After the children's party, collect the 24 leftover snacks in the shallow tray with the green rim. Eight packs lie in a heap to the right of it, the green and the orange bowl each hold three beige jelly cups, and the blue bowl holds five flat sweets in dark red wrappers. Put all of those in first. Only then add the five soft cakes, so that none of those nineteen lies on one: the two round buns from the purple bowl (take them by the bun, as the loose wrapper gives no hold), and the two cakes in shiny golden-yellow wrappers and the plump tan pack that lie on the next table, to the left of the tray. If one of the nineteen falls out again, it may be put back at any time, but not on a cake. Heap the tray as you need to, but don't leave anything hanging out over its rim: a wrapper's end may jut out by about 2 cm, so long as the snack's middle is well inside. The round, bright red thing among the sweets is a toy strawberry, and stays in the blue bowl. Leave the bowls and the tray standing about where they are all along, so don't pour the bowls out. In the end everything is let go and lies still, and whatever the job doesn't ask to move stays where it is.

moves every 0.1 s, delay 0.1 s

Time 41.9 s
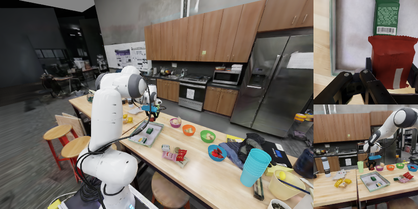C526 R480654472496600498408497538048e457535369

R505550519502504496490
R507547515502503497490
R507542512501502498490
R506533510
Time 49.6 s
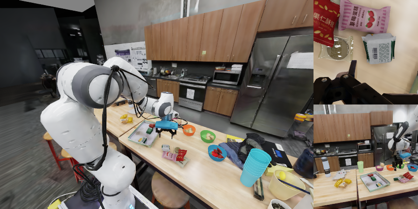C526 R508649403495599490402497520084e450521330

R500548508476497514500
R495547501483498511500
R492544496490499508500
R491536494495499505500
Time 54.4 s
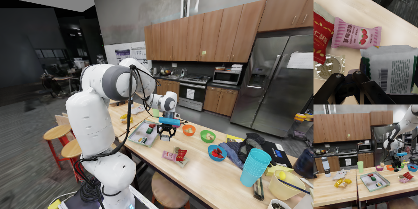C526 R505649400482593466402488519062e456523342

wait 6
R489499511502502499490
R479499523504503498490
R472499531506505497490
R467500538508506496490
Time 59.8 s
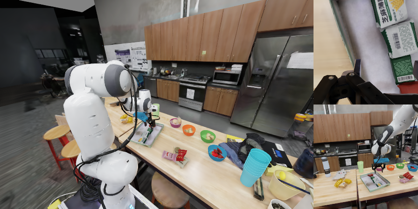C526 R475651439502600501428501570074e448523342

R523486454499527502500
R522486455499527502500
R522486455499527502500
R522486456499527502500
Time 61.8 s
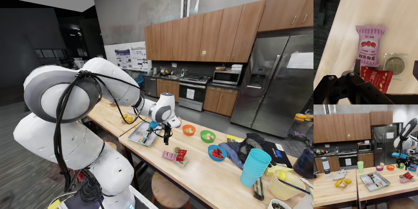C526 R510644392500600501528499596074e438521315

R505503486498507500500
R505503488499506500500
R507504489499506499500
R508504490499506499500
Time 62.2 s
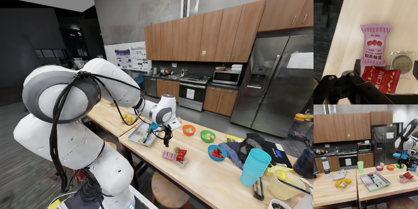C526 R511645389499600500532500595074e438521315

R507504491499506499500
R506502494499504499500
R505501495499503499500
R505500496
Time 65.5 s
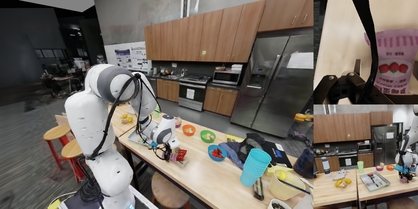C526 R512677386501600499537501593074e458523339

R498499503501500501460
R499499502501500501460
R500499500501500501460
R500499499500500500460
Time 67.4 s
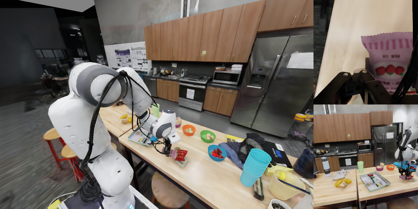C526 R510662388498600501536500593050e448521328

R501461493
R501482492498502499490
R502495491497502499490
R502500491497502499490
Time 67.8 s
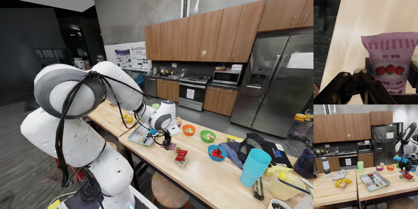C526 R510653388499600502536498593050e440521319

R502500493497502499490
R501499496
hold
R500498501
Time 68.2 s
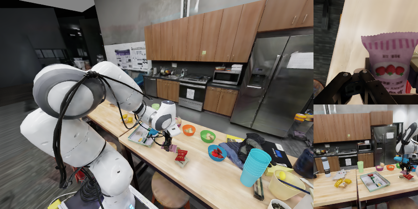C526 R511653386500600500537500593050e440521319

R500498502
R500498502
R501498501
R501498501
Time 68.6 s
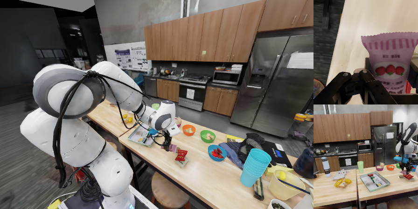C526 R510653386500600499537500593050e440521319

hold
hold
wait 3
R490501510500493500490
R479501519500487500490
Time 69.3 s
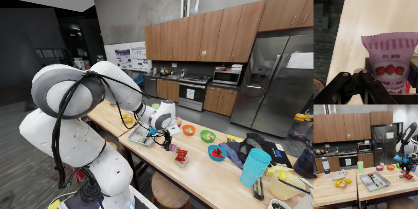C526 R510652386500600500537500593050e439521319

R468501527500481500490
R462501531501478501490
R460501531501477501490
R460501531501476502490
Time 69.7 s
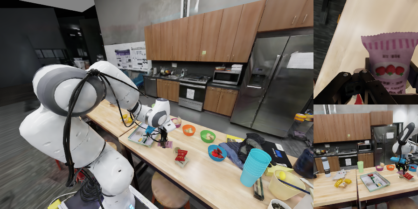C526 R502652395502600498519501598050e439521319

R460501531501476502490
R460501532502476503490
R460501533502477503490
R460502533501477503490
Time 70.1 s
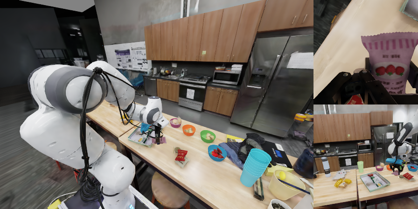C526 R491652403503600499495501600050e439521319

R460503534501477503490
R460504535500476503490
R460505535500476504490
R460506536500476504490
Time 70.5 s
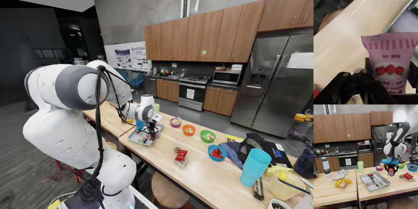C526 R480651412503600500473501596050e440520321

R460506536500477504490
R460506536500477504490
R460506536500477503490
R460506536499477503490
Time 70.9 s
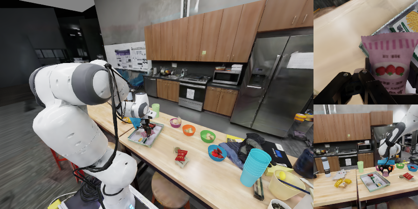C526 R469651421503600500452501587050e441520326

R460507536499476503490
R460507535499476503490
R460508535499476503490
R461510535499476503490
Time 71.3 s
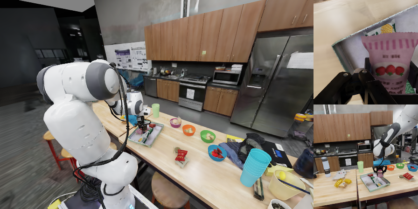C526 R458651431503600501433501574050e442521332

R462516534499476503490
R464522532499476503490
R470534528499476502490
R476543525499476502490
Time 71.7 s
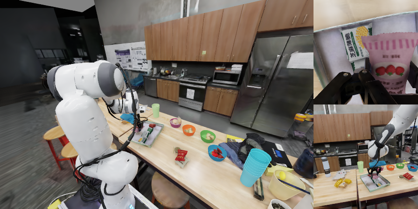C526 R448654438501600500418501557050e443522341

R484551520500482502490
R490555516500487502490
R494551512501492501490
R495546510501495501490
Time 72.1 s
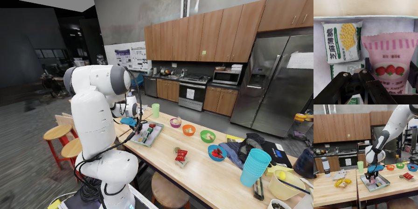C526 R445665441501600499411501546050e445525351

R497536508502497501490
R498528508
R499519507502499501514
R499512507502500500512
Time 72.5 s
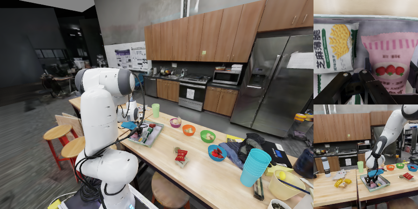C526 R444674442500600498410501543050e447528359

R499508506502500500512
R500507506502500500507
R499507505
R499508504
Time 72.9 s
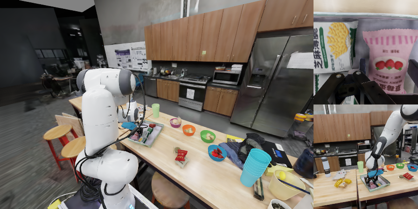C526 R444675443500600499410501543062e448529360

R499507503
R499506502
R499503501
hold
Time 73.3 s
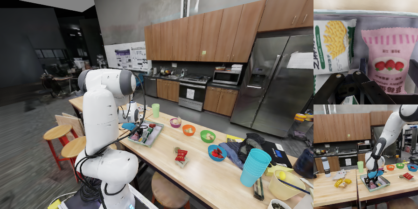C526 R444677443500600500410500543062e448529361

hold
R500478501
R500456500
R505438495
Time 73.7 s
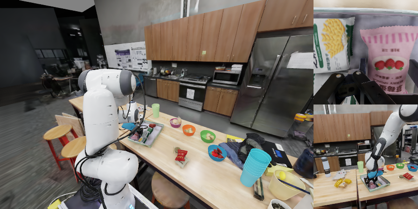C526 R444675444500600501410500543062e447529360

R508425487499501501500
R520429475499501501500
R532438464
R540458457498501501500
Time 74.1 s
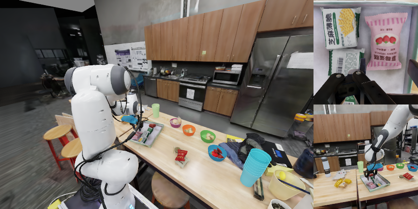C526 R449655445502600502411501545062e445524347

R542474453
R538485455498501502500
R535490456498501503500
R534490457499501503500
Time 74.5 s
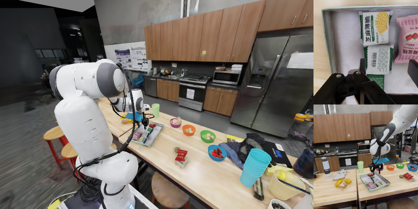C526 R463649435502600501412502548062e444521336

R532490459
R532489459
R532489459499500502500
R531489460
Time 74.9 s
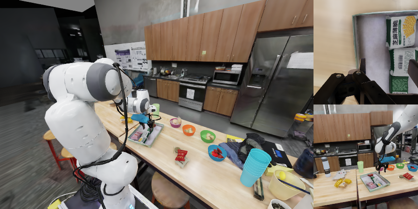C526 R474647427502600501413501550062e444521329

R532489460499500502500
R534489460
R533489460499500501500
R534489460
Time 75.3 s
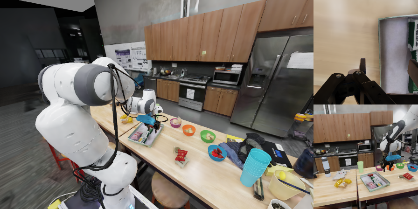C526 R486645419501600501415500552062e444520324

R534489460499500501500
R533490461
R533490461
R533490461499499501500
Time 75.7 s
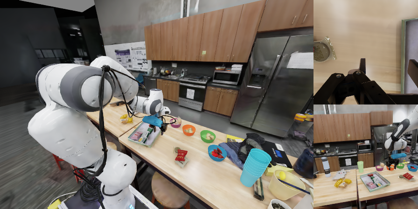C526 R498643410501600501416500554062e443520320

R531490462
R531490462499499501500
R532489463499499501500
R531489465499499501500
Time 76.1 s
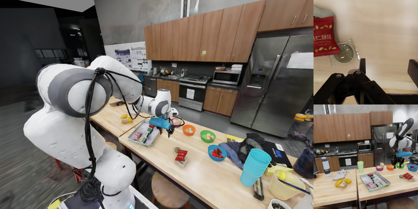C526 R508641403501600501417501555062e443521318

R533489465499499502500
R533490467499499502500
R531491469
R522493476499499501500
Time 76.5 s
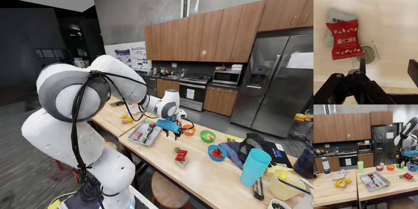C526 R518639394501600501418500557062e444521316

R517499480
R513504484
R512506485498498502500
R513507487499498502500
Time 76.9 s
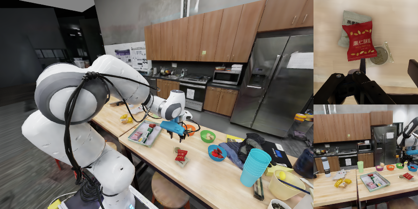C526 R524639389501600501419500558062e444521316

R512506489
R511505491
R510505492
R510505493
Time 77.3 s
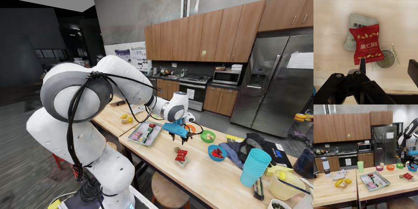C526 R527641386500600500419500559062e446521318

R509505493
R508503494
R505502496
R504500497
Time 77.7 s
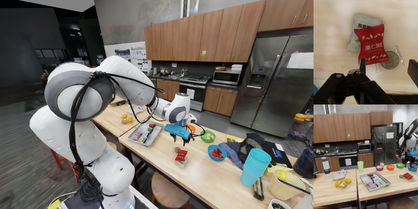C526 R529642385500600500419500559062e447521319

R502500498
R502499497
R502500497
R501500498
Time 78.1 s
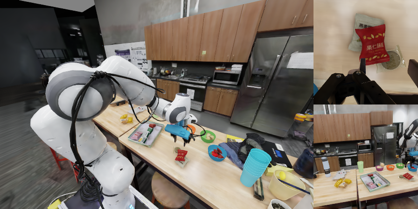C526 R530643384500600500418500558062e447521319

hold
R498500502
R498500503
R498500502
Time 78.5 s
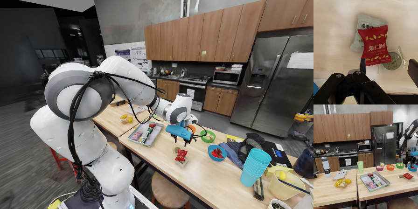C526 R530643383500600500418500557062e447521319

hold
hold
hold
hold
R498512503496499494511
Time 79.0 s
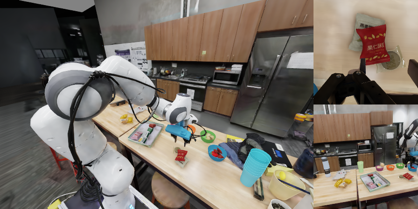C526 R530642384500600500418500557062e447521320

R495525507493498489511
R494537507490497484516
R492545506488497483507
R498546500489497483506
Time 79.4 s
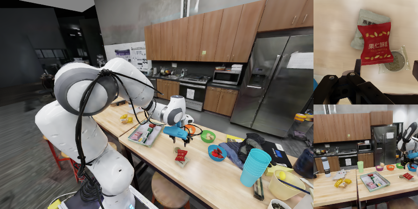C526 R529649386510599494416512553076e449521324

R504545496490498484500
R509544492494499489500
R511543492497500494500
R511539493499501497500
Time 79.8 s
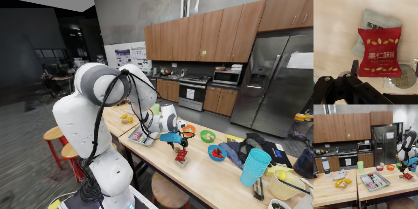C526 R530662386524596485417528548080e454522333

R511534494
R510526497
R510520498
R509511499
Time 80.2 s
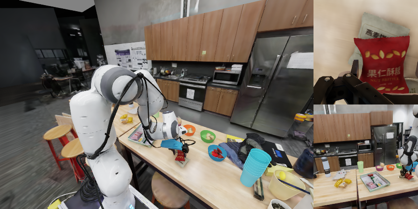C526 R532673384524596484417529548080e462524340

R507505500
R506500500
R505498500
R505498499
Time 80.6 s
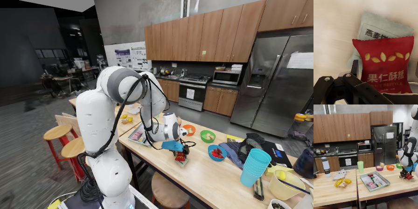C526 R532675384524596484417529548080e465525342

R504498499
R503498499500501498460
R501499500500501499460
R500499501500500499460
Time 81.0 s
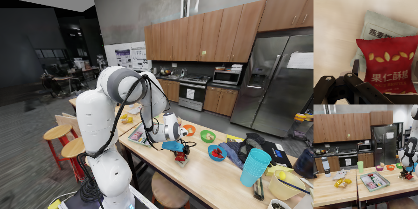C526 R534675383525595484418530549072e465525342

R499499501500500500460
R499500501500500500460
R499500501500500500460
R499500501500500500460
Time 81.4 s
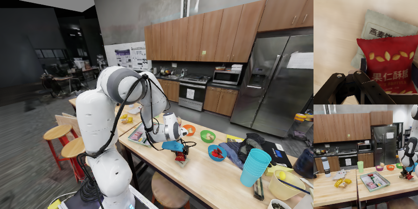C526 R534675383526595484418530549060e465525342

R499500500
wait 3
R499493499
R498486498
R497471498
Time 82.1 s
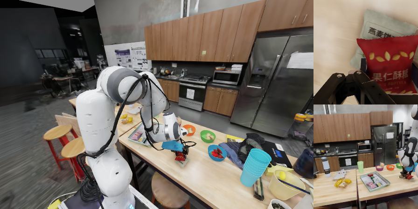C526 R534674384526595485418530549060e464525341

R496457496
R494447495
R492442494
R489441494
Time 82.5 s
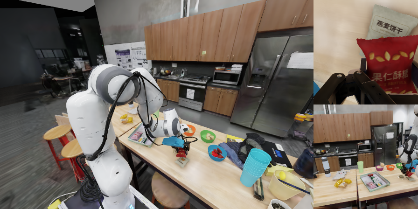C526 R536665385527595485419531550060e459523336

R487443493
R487460493499498502490
R487476494499498503490
R488490494499498503490
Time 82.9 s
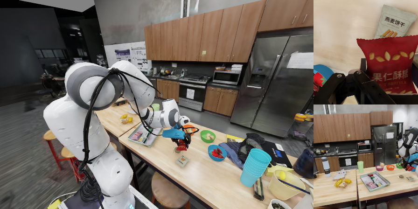C526 R536650384528595485420532551060e450521327

R489497494499498503490
R490499495499498503490
R490499496499498503490
R492498496
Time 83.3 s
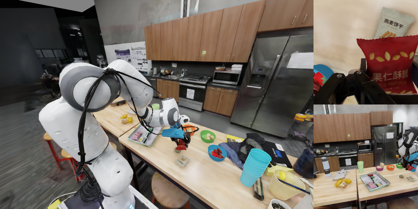C526 R534649384527595485419531550060e448521325

R495497498
R497497498
R499498499
hold
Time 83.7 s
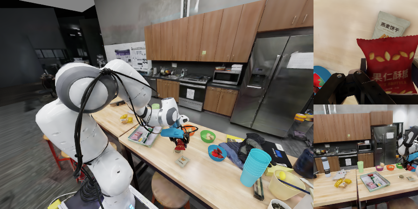C526 R532648383526595485418530548060e447520324

hold
R502501499
R502501499
R502501500
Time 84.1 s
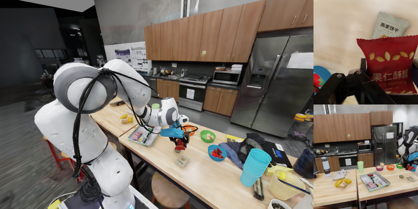C526 R532648383526595485418530549060e446520324

R502501500
hold
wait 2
R490501512501500501490
R480501522
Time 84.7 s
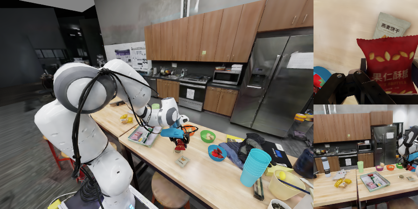C526 R532648383526595485418530549060e446520324

R471501531501499503490
R465501535501500503490
R464501537501500503490
R465500537501501503490
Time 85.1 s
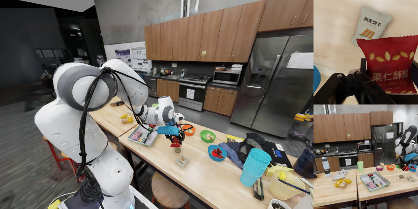C526 R523649392523596487416526547060e445520325

R466499537501501503490
R467498538501502503490
R467499539501502503490
R467500539501502503490
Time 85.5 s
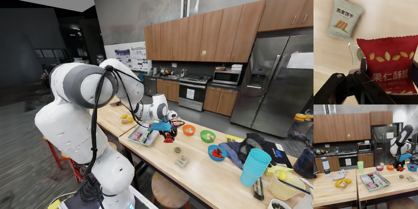C526 R512648402520597489414522546060e445520326

R467501539501502503490
R468501539501502503490
R468501540500502503490
R467501540500502503490
